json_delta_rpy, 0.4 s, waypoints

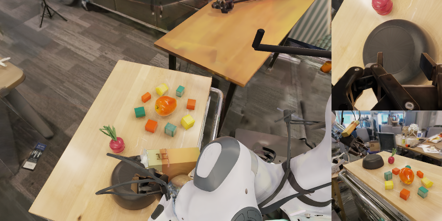R 490 137 108, 61 -33 -72, -76 -48 -43, 58. Camera 384 329 722, 15 -57 -81, -97 -26 0

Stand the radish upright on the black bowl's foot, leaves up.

{"arm": {"position": {"x": 121.6, "y": -69.1, "z": -15.5}, "rotation": {"roll": -6.5, "pitch": 21.7, "yaw": -22.1}, "grip": 0.77}}
